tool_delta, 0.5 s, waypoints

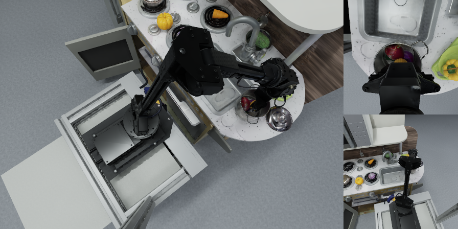R 271 542 190, 1 100 0, 74 -1 67, 29. Camera 675, 0 96 28, 100 0 0

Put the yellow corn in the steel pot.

R501498505501501500513
